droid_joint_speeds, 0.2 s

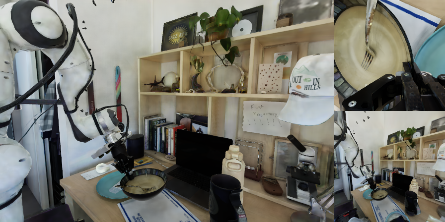R joints 21 3 4 -146 -48 135 49, 419 90 103, 15 -50 -85, -18 83 -52, 7. Camera 73 -536 498, 67 74 -12, 74 -67 1

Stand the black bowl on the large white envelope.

[-0.23, 0.12, -0.21, 0.14, 0.14, -0.03, -0.08, 1.00]
